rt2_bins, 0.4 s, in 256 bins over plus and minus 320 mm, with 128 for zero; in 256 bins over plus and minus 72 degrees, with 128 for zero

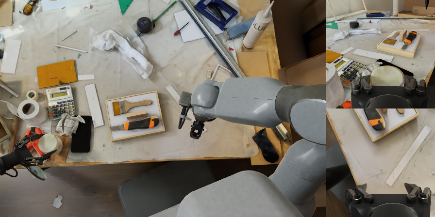R 310 -169 140, 0 0 -100, 76 -64 0, 88. L 462 361 91, 20 -85 -49, -97 -24 1, 75. Camera 127 41 1193, 26 -11 -96, -38 -93 0

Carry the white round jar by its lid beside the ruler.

0 128 128 128 128 128 128 1 128 128 133 128 128 128 155
